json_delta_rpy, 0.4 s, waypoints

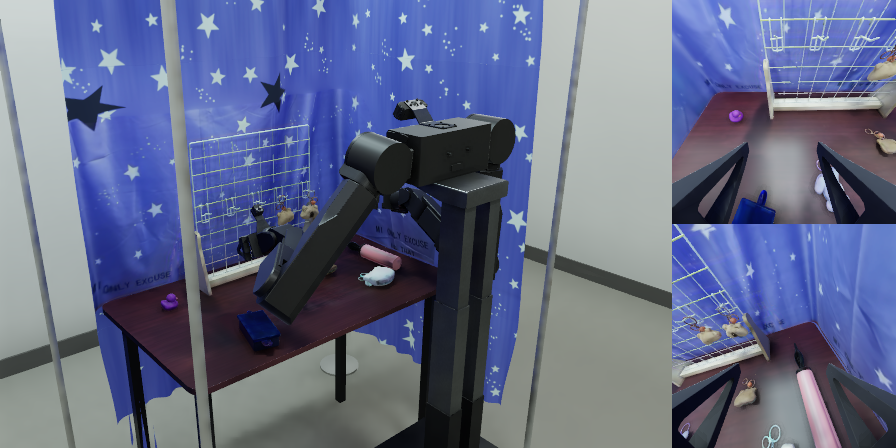R 445 -235 228, 94 -1 -35, -12 -95 -30, 99. L 430 281 208, 89 0 -46, 0 -100 0, 79. Camera -984 1163 881, 72 -61 -34, -65 -76 0

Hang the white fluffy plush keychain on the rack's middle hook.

{"right": {"position": {"x": -27.1, "y": 61.2, "z": -69.9}, "rotation": {"roll": -0.1, "pitch": 24.8, "yaw": 5.0}, "grip": 0.49}, "left": {"position": {"x": 0.0, "y": 0.3, "z": 0.1}, "grip": 0.80}}
